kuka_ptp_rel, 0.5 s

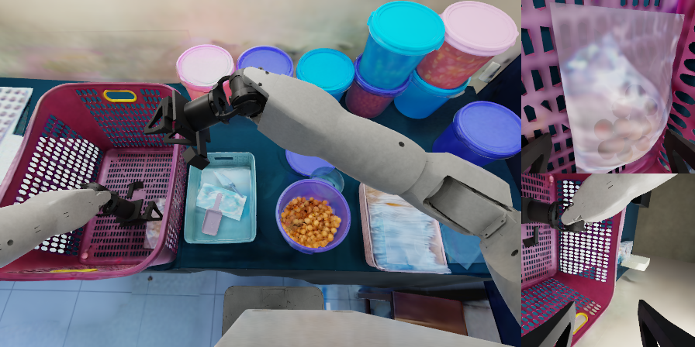R joints -47 -17 66 96 35 33 38, 457 275 448, -15 89 -43, -10 42 90, 49. L joints 40 65 -92 -70 95 43 19, 384 445 26, -8 -45 -89, 4 -89 45, 89. Torso joints -87. Base. Head 0 66. Camera 166 61 896, 41 1 -91, 1 -100 0

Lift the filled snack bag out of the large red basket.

R: GRIP(50.3)
L: PTP_REL {A1 0.06, A2 -0.07, A3 0.08, A4 -1.67, A5 0.97, A6 -0.09, A7 -3.92}
L: GRIP(89.7)
